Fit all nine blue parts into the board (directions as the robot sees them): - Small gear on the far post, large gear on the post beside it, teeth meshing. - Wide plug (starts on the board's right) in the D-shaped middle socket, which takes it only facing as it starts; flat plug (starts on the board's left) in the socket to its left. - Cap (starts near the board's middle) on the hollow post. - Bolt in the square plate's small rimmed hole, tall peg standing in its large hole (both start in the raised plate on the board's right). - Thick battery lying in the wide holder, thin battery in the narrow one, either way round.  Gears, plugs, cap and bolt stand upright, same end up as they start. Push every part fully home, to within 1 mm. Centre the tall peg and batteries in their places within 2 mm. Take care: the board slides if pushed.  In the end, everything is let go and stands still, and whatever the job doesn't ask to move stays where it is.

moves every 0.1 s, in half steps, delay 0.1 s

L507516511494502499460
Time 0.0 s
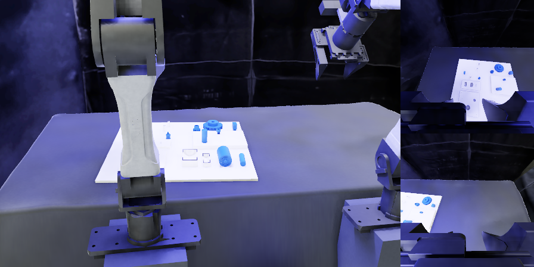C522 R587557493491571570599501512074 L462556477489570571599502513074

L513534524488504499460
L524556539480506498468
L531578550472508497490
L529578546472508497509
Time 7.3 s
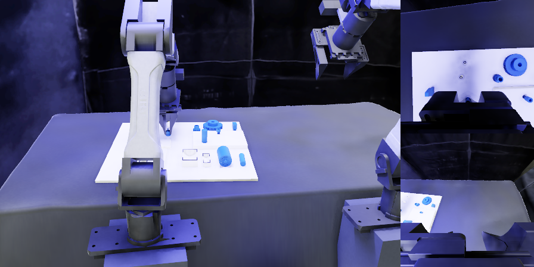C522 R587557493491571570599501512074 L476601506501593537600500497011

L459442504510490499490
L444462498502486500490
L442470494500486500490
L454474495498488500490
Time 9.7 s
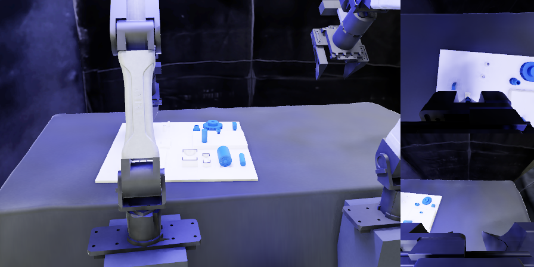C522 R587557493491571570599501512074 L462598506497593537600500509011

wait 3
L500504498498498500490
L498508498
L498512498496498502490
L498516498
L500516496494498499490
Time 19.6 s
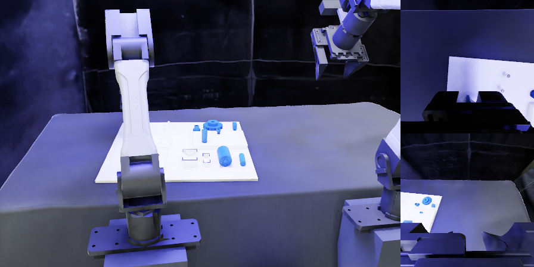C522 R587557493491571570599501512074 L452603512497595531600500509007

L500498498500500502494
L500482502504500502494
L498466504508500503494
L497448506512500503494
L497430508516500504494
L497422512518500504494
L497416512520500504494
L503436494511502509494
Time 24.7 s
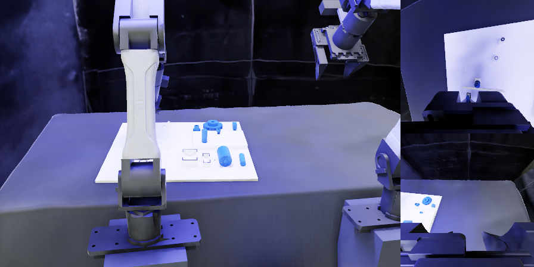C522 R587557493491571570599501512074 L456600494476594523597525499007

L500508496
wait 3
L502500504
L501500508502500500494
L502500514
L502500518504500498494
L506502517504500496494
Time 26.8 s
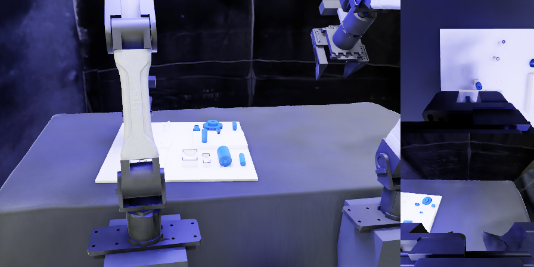C522 R587557493491571570599501512074 L456604494497596528600502503007

L500502496504502496494
L500502496
L501502494
L500502496
L500502496
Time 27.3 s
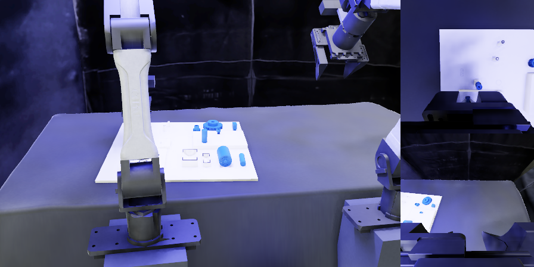C522 R587557493491571570599501512074 L456604494498596528600501502007

L500502496
L500502496
L500502496
L500502496
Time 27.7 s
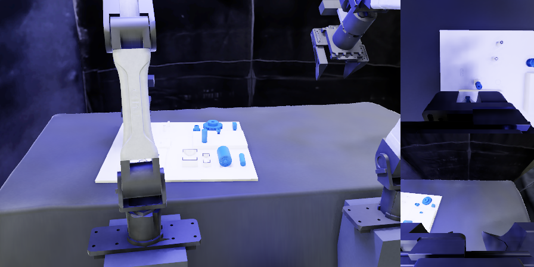C522 R587557493491571570599501512074 L456603494499595530600500502007

L500502496
L500502496
L500502496
L500502496
L500502496
L500500498498500500515
L500498500500500500515
L500498500500500500514
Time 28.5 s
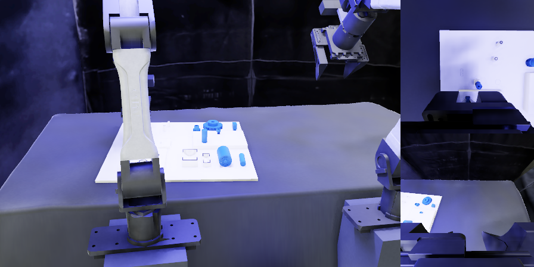C522 R587557493491571570599501512074 L456603494500595530600500502007

L488500501499498506500
L487480505505498507500
L489462509509498507500
L489440511515498508500
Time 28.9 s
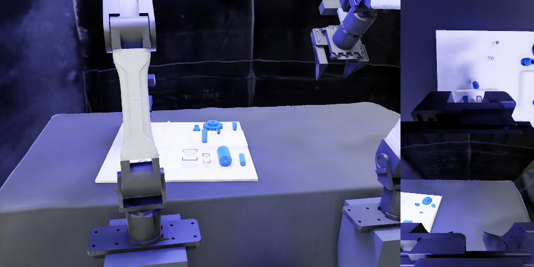C522 R587557493491571570599501512074 L458603494503595531600497500021

L489420513521498510500
L490410517525498511500
L492408519525498509500
L519432526521500506500
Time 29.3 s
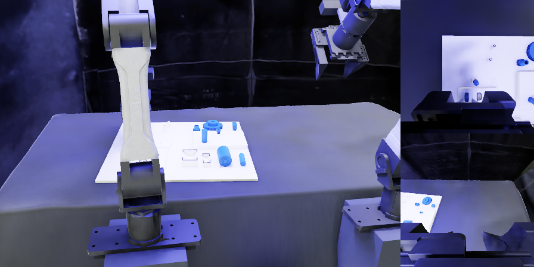C522 R587557493491571570599501512074 L457599494501594535600498501021

L547452533518500504500
L572464542518502504500
L591466550522502502500
L596466557524500501500
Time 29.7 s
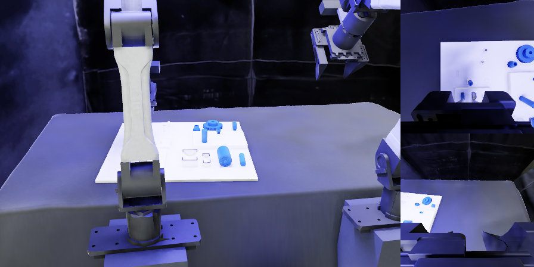C522 R587557493491571570599501512074 L460595495500592538600500499021

L565466550522494500500
L561468551522492500500
L566470554522492500500
L582472561522494498500
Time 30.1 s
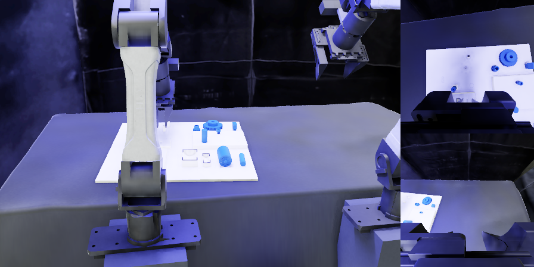C522 R587557493491571570599501512074 L473594499502590543600500495021

L574474557520496498500
L572474560521496496500
L561472563520492498500
L563468567522492498500
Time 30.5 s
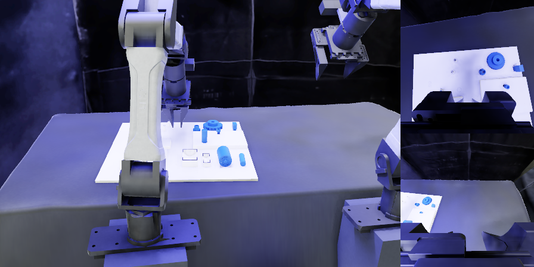C522 R587557493491571570599501512074 L484595502503589545600500493021

L563466563523494496500
L558466557521496496500
L541468549519494496500
L533472550518494498500
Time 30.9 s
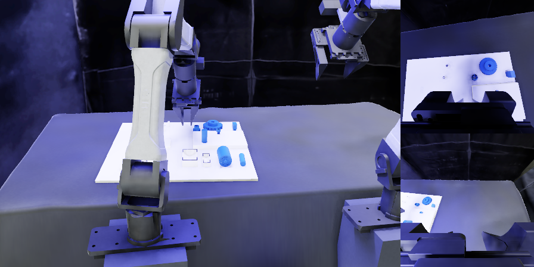C522 R587557493491571570599501512074 L491595506503588548600501493021

L529476549518494498500
L533480550516494498500
L532480552517496496500
L534476552517496496500
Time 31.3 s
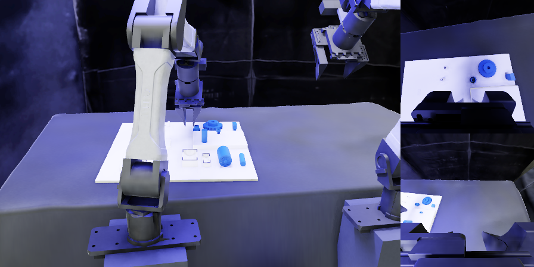C522 R587557493491571570599501512074 L493596507502587549600501494021

L532474552519496496500
L533472548517496496500
L529472544517496496500
L526470541517496496500
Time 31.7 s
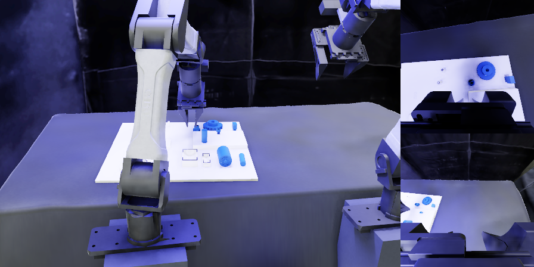C522 R587557493491571570599501512074 L494598509502587550600501493021

L524468539516496498500
L522470537514496498500
L522470537514496498500
L521474530512496497500
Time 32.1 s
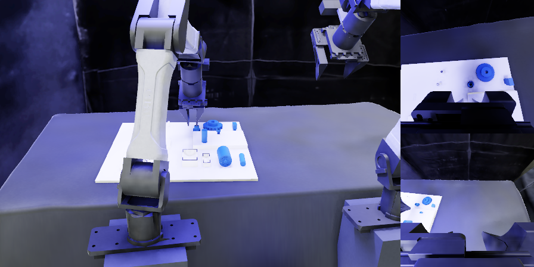C522 R587557493491571570599501512074 L495597511502586552600501494021

L512482519508498497500
L503494508
hold
hold
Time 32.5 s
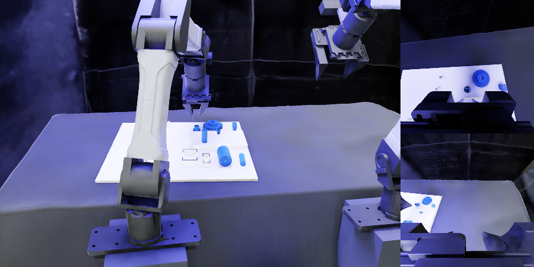C522 R587557493491571570599501512074 L498594514503583556600500495021

hold
hold
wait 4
L499512506500500500510
L500524514500500500510
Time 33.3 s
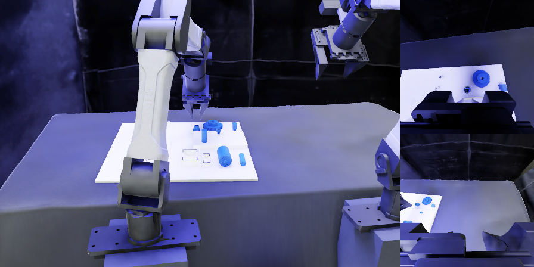C522 R587557493491571570599501512074 L498594514503583556600500495023

L500522514500500500505
L500522518
L498516518
L498512522
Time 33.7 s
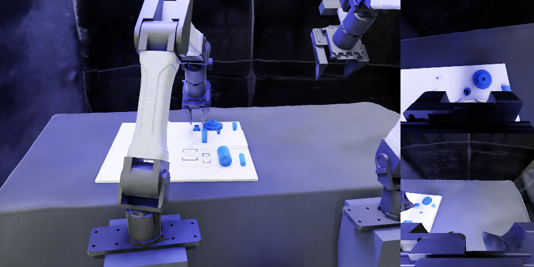C522 R587557493491571570599501512074 L498598515503584554600500495031

L498510520
L496512518
L494510517
L494512515
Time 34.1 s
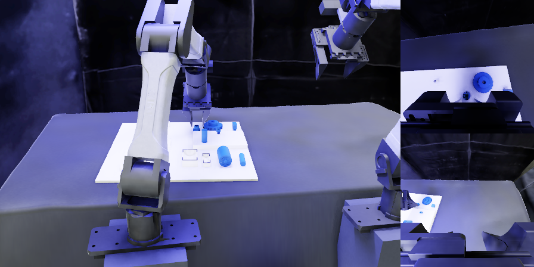C522 R587557493491571570599501512074 L498601518503584555600500495031

L494512515
L494510513502500500500
L495506511
L495500509
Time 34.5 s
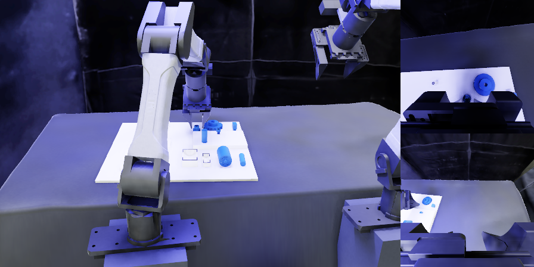C522 R587557493491571570599501512074 L498603519503584555600500495031

L495498508
L495498508
L495500506
L496500502
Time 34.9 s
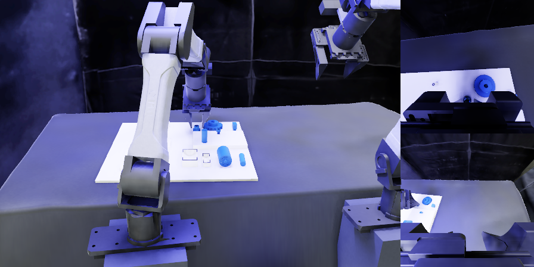C522 R587557493491571570599501512074 L498603520503583555600500496031

hold
hold
hold
hold
L500502498500500502469
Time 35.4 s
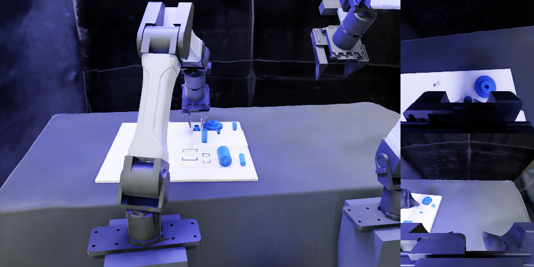C522 R587557493491571570599501512074 L497602520502583556600500496031

L500502498500500500469
L502502498500500500483
L500502498500500500489
L500502496500500500489
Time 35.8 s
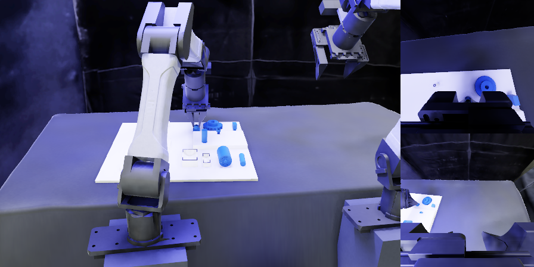C522 R587557493491571570599501512074 L497602521502583556600500496012

L500502496498500500489
L500484498502500500490
L502464500506500499490
L502442502512500497490
L502420504516500498490
L501408506519500496490
L503402506521500496490
L483420512514492498490
L462442518508486499490
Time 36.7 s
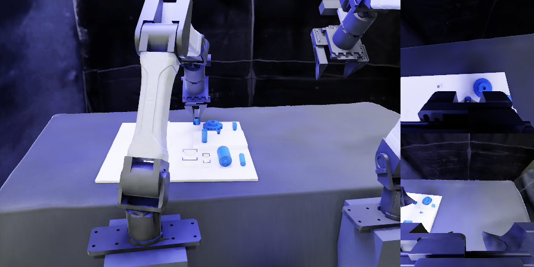C522 R587557493491571570599501512074 L498596522503580560600499496012

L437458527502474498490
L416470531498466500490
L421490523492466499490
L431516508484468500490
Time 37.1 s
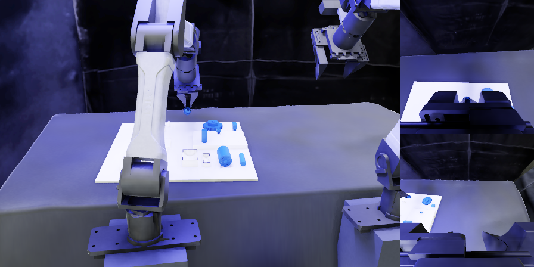C522 R587557493491571570599501512074 L489588529498575566600498505006

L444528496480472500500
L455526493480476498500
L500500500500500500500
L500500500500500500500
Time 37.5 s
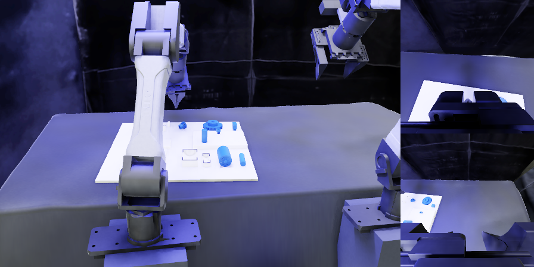C522 R587557493491571570599501512074 L481590532491578562599498516000

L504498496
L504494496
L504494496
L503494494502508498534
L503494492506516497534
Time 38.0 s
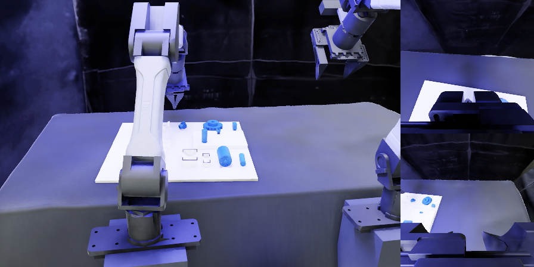C522 R587557493491571570599501512074 L480591533491578562599498516000

L506496487511528495527
L506486483515538494506
L505460489523546491500
L508438501534550488500
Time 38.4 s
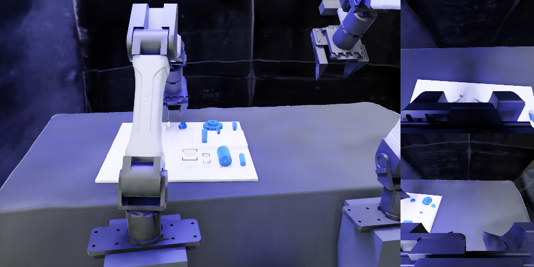C522 R587557493491571570599501512074 L480599529498579561600498505034

L511432505538552488500
L518438504536554488500
L520448498533556490500
L521454494531556489500
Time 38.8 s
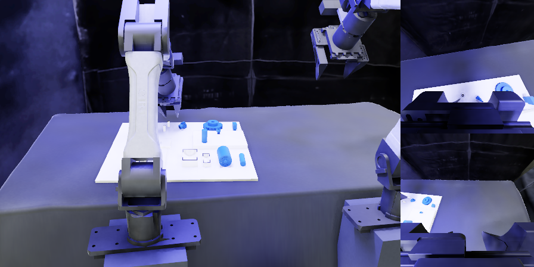C522 R587557493491571570599501512074 L478596528513573567599494486034

L519456488529556489500
L517452488529556489500
L518450486531558489500
L520448484531558489500
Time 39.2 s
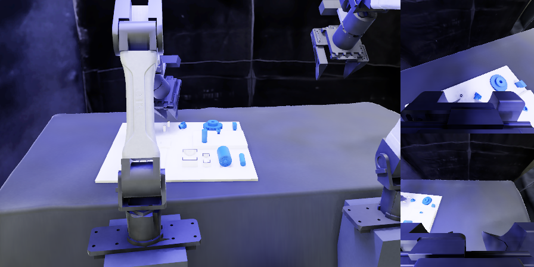C522 R587557493491571570599501512074 L478597527535565568591492460034

L520450480531558489500
L521454478529558489500
L521460476527556489500
L519468472525556489500
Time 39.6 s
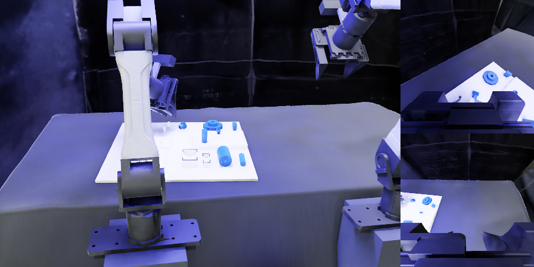C522 R587557493491571570599501512074 L478595526552556564580494441034

L519482470521554488500
L519496470517554490500
L519510476509540491500
L519518478503528490500
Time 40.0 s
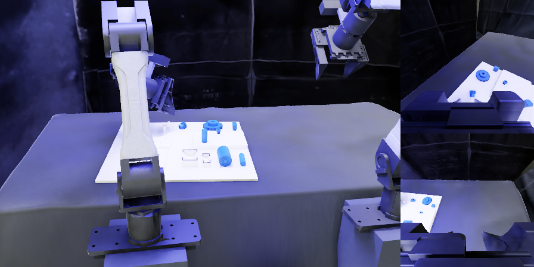C522 R587557493491571570599501512074 L479592524569546556562502422034

L519518478499516492500
L514514483497510492500
L512518485495508493500
L510524485495506493500
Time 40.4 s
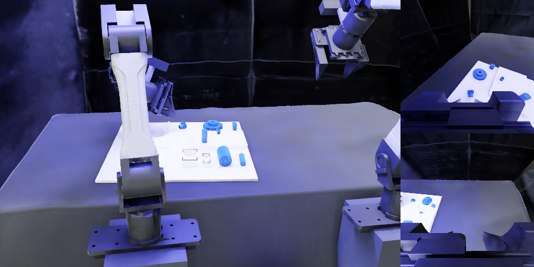C522 R587557493491571570599501512074 L480594523574543552556504417034

L508524485495506493500
L508516485495504493500
L508510487495504493500
L508510487495504493500
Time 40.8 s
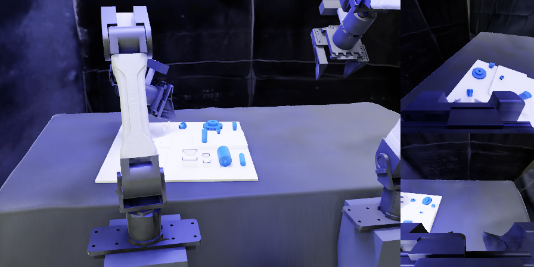C522 R587557493491571570599501512074 L480596523574543551555503417034

L508510487494504495500
L508510487494502495500
L506508487494502495500
L505508489494502495500
L503506490
